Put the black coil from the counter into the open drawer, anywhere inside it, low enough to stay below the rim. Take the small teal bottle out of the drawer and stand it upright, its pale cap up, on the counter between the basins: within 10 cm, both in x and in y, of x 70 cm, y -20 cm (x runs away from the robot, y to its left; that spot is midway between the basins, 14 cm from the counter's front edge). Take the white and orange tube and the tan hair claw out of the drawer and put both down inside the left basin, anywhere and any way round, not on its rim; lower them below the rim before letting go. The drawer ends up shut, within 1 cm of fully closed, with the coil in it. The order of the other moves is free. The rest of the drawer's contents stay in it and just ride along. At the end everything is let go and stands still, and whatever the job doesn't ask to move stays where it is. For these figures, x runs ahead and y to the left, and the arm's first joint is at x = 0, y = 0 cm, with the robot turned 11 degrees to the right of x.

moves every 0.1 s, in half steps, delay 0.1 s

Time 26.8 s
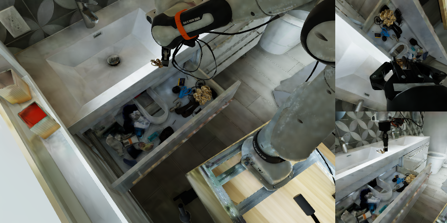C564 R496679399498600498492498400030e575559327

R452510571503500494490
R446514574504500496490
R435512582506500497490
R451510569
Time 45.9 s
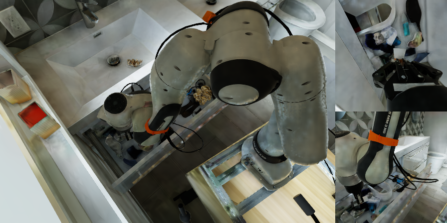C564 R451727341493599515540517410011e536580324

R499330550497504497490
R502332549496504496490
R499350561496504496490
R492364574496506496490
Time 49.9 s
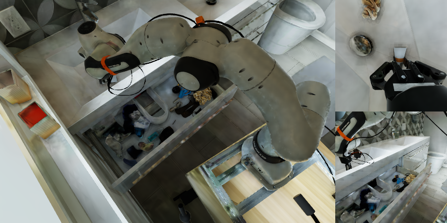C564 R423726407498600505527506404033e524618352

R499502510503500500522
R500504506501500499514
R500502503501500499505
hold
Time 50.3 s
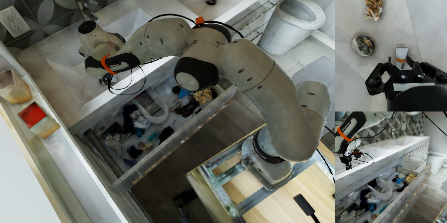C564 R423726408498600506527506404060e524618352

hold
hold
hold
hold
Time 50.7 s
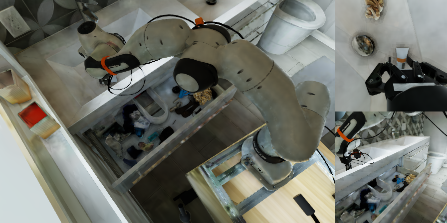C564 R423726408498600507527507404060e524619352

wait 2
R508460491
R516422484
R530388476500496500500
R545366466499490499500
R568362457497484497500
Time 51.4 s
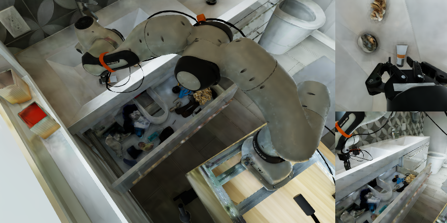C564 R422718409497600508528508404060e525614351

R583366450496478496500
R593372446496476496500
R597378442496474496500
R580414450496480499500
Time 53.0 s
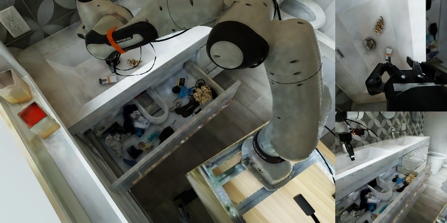C564 R437689399497600506543506410060e540584345

R496502504
R496500504
R496500504
R496500504
R496500504
R496500504
R496500504
R514500480500496503480
R534500457499494507480
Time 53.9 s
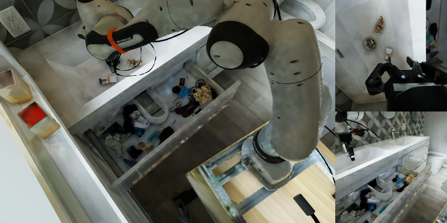C564 R437689399497600506543506410059e541584345

R552502433497492508483
R572498416494490509492
R583492408493490510500
R589488405492490511500
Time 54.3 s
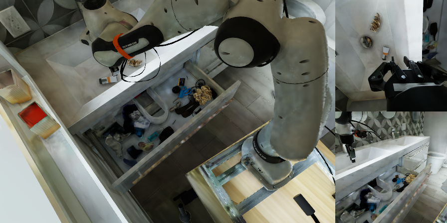C564 R440691393493600505546508412040e544579342

R593490404492492511500
R594492405492492511500
R594492405493492513500
R593500409493492513500
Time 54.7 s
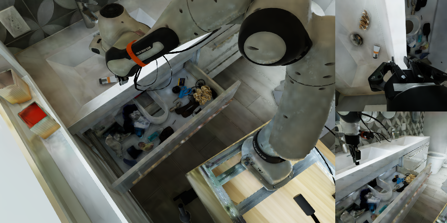C564 R448691381487599501550508414040e553571337

R593506409493492513500
R592512413494492511500
R586524419494492511500
R583532425496492513500
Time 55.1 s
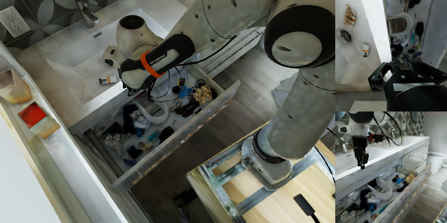C564 R458693368481598497554508416040e560565332

R579540429496492513500
R573552438497492511500
R566560445496494510500
R559564452497494508500
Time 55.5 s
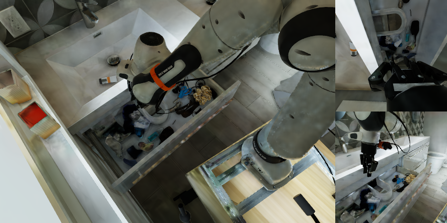C564 R466700357475597493558509419040e563563329

R551574460497494508500
R542584466497494508500
R537592472497496508500
R531598474497496506500
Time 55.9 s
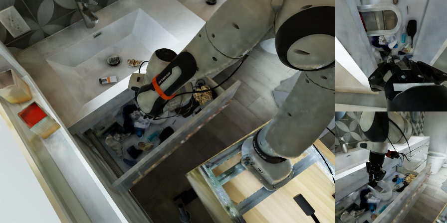C564 R472710350470595490561511421040e560565331

R530600476497496506500
R527600476494496506500e468580637
R524602476494496506500
R524604476493498507500
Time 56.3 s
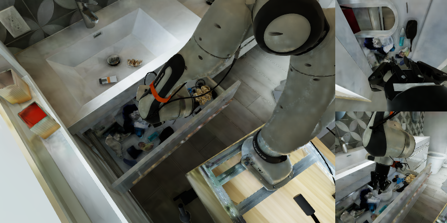C564 R476723346467594489563513423040e555573344

R521600476493498507500
R514578477494498506500
R508570483496498504500
R501558490
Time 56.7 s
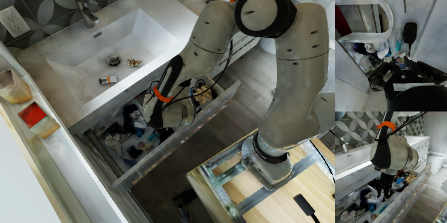C564 R479736344465593487564513424040e553587363

R500550494
R500544497
R503540500
R506538503
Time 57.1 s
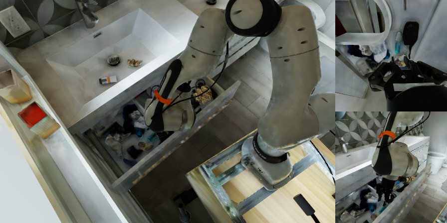C564 R479742342464592486564513424040e552596370

R509536506500498500500
R510534507
R511534506e494524511
R511534506e493520507
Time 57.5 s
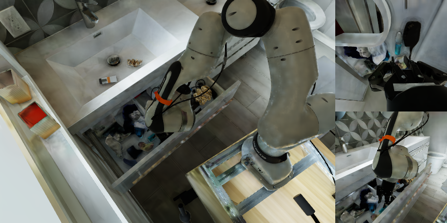C564 R479745342463592485564513424040e552600373

R513528504
R511520503
R510514501
R507510501
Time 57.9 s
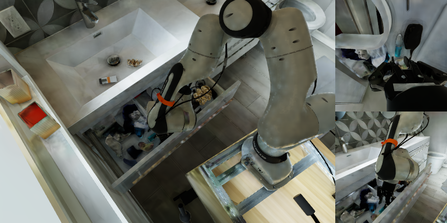C564 R479747342463592484565514425040e552603374

R507510501
R507510501
R507510501
R506506500
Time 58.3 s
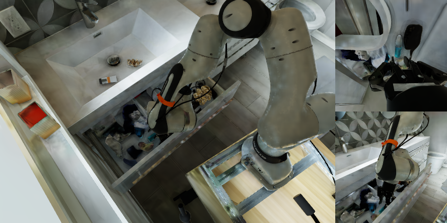C564 R480748343463592485564513425040e552603374

R503504500
hold
hold
hold
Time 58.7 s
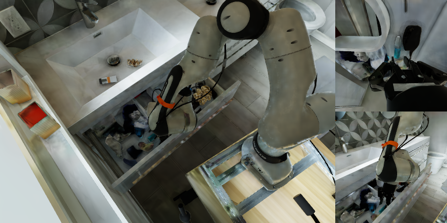C564 R480749342464592485564513424040e551603373

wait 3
R499512501
R500526503
R497538503
R496548501
R493552499
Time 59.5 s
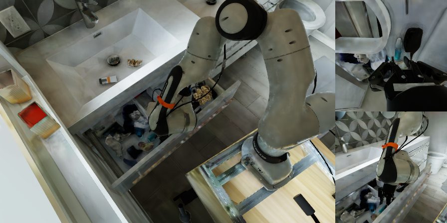C564 R481750343464592486564513425040e551604374

R492552500
R493544499
R493534499
R493524499e492520503
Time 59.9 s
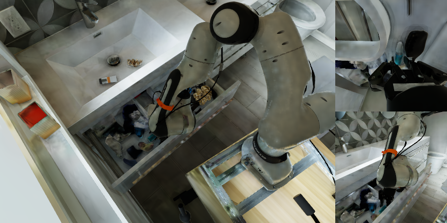C564 R480757344464592485564512424040e549610376

R493516499e493512499
R496512499
R497508494
R497506494497498500460
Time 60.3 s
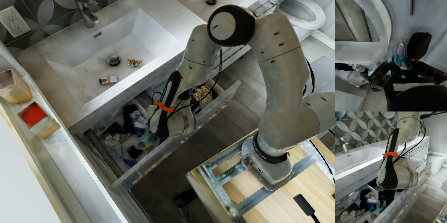C564 R480759344464592486564513425040e548612376

R499506496497498500460
R499506496497500500462
R499506496497500500471
R500506494497500500473
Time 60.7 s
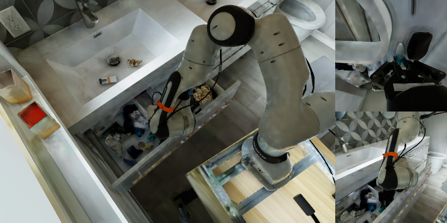C564 R480759344464592486564514425027e548612376

R500506494497500500473
R500506494497500500473
R500506494
R500506494
R501506496
R501506496
R504460493
R508414489
R511368494
R520330506e561312422
R530356513e555332425
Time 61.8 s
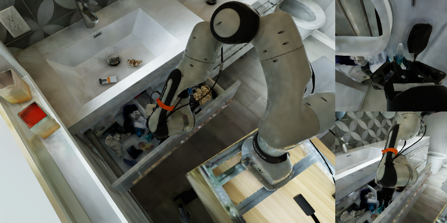C564 R477752343462591483564513424027e550607374

R542354520506498494490
R548350522507498493490
R544382515506498494490
R545418514507498493490
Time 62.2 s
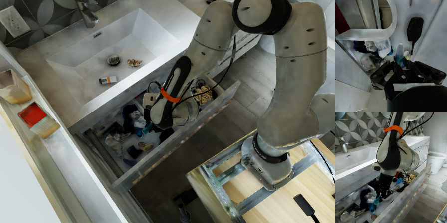C564 R476733345461590482564512424027e557588367

R547456507507498493490
R540478500506500494490
R531484497
R525484500
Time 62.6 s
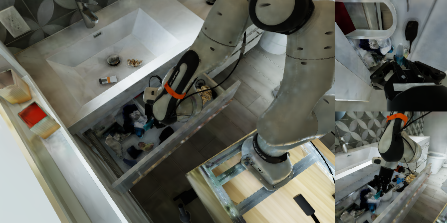C564 R478728346463591483565512425027e561580361

R520484503
R514486506
R507490504
R501494501
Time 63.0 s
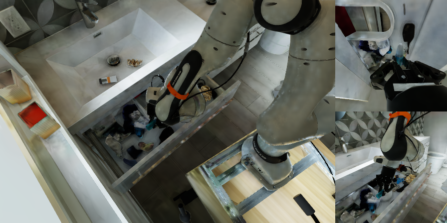C564 R481726346464592485564513425027e562578359

hold
hold
R496504499
R496504499
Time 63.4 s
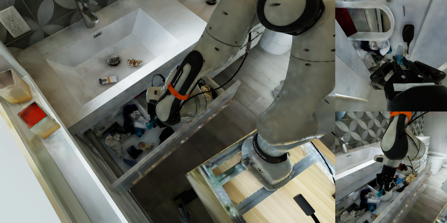C564 R482725346464592485564513425027e563576357

R496504499
R497504500
R497504500
R497504500
R497504500
R484462516496498487490
R472420531494496475490
R458376551496496465490
R448338564501494462490
R463362545506496472490
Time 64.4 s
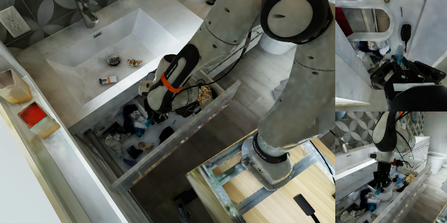C564 R478719349476594477567499426027e562570347

R475372548506496469490
R486386554503496463490
R489390579504494456490
R485388600507494456490
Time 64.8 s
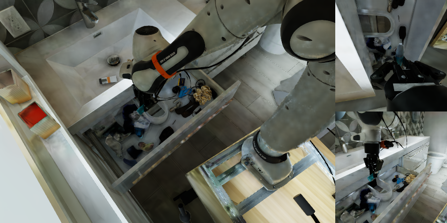C564 R474698355493597477568488428027e566563334

R493412609511496460490
R498438607515496465490
R500464602517496469490
R497488574511496477490
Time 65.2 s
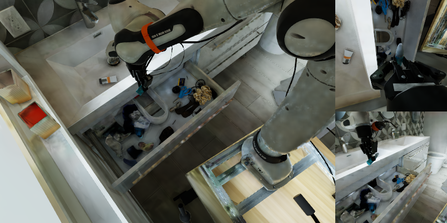C564 R475681369512598483566479428027e565564335

R502498575514496480490
R509504585518496479490
R517502599524494479490
R510504578518496484490
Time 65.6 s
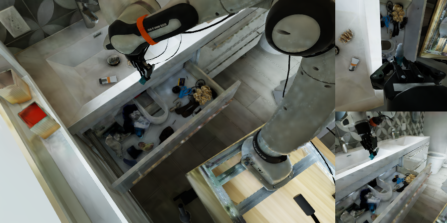C564 R477679380523597490565477428027e562567339

R513506581520496486490
R517508585523494483490
R526510596527494482490
R516512575520496486490
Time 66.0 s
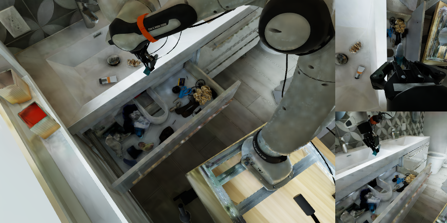C564 R481678391530595500565480427027e561568341

R516512578520496486490
R520512585524494484490
R523512596527492482490
R516512575520494486490
